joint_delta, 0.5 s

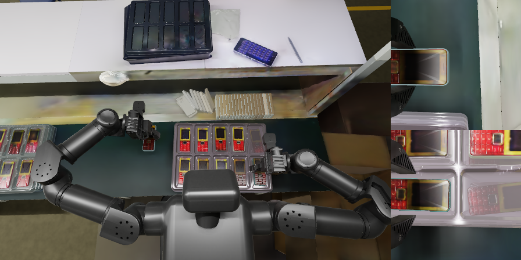R joints -101 -101 114 -149 -157 35 -77, 193 -288 100, 0 0 -100, -4 -100 0, 68. L joints -111 70 -115 -112 167 48 72, 372 261 115, 0 -1 -100, -4 -100 1, 60. Camera 29 32 1144, 35 -1 -94, -3 -100 -1

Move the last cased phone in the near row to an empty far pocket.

R510505514502530490517501 L500500500500500500500483
